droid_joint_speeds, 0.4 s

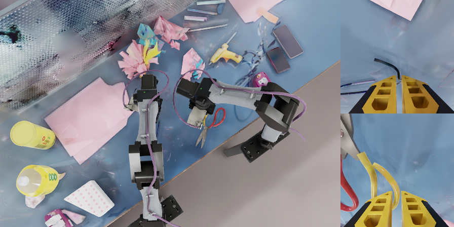R joints 29 103 62 -52 -1 -95, 254 -129 34, -5 -1 -100, 83 56 -5, 9. L joints -32 127 96 -60 0 -71, 350 48 24, -3 1 -100, 63 -77 -2, 4. Camera 116 125 1167, 17 -12 -98, -57 -82 0

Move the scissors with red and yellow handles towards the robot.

[-0.04, 0.09, -0.06, 0.16, 0.00, -0.27, 1.00, 0.00, 0.00, 0.00, 0.00, 0.00, 0.00, 0.97]
